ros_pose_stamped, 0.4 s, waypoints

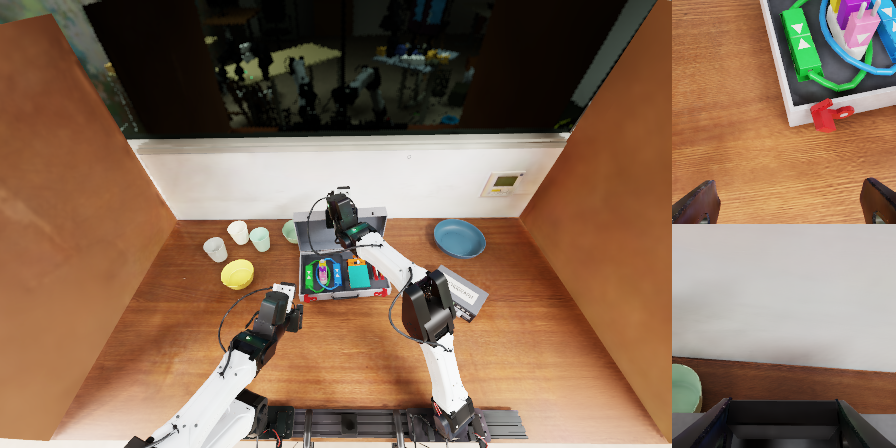R 571 25 254, 91 8 -41, 8 -100 0, 44. L 276 182 122, 73 -9 -68, -13 -99 -1, 65. Camera -75 20 878, 68 2 -74, 1 -100 -2
right_pose: {position: {x: 0.5708, y: 0.0253, z: 0.2544}, orientation: {x: -0.839, y: -0.036, z: -0.543, w: 0.023}}
right_gripper: {position: 0.0441}
left_pose: {position: {x: 0.2764, y: 0.1824, z: 0.1219}, orientation: {x: 0.913, y: -0.060, z: 0.402, w: 0.023}}
left_gripper: {position: 0.0654}

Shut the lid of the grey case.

right_pose: {position: {x: 0.4964, y: 0.0166, z: 0.2447}, orientation: {x: -0.840, y: -0.035, z: -0.541, w: 0.016}}
right_gripper: {position: 0.0394}
left_pose: {position: {x: 0.2763, y: 0.1824, z: 0.1218}, orientation: {x: 0.914, y: -0.060, z: 0.401, w: 0.023}}
left_gripper: {position: 0.0645}
